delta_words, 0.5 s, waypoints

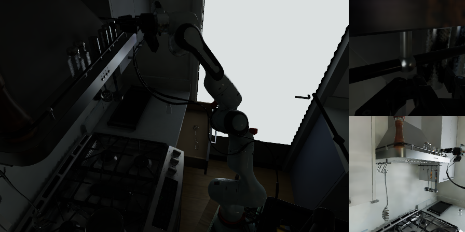R -239 334 909, -95 -8 -31, 31 0 -95, 32. Camera 1205, 0 66 75, 100 0 0

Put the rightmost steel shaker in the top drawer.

R right 4 up 46 away 6 tipnear 3 tipleft 9 close 32
